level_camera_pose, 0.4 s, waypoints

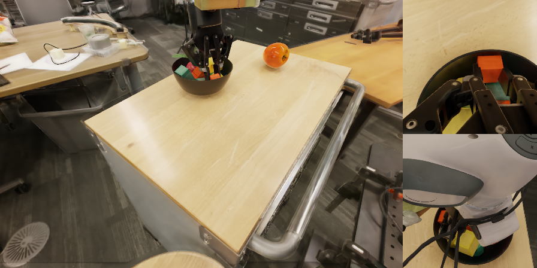R 24 253 477, 13 95 -28, -87 -2 -49, 27. Camera 313, -2 70 71, 100 2 0
R506563369513595472413498451027

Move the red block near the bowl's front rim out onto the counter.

R507552367505598480419492441000
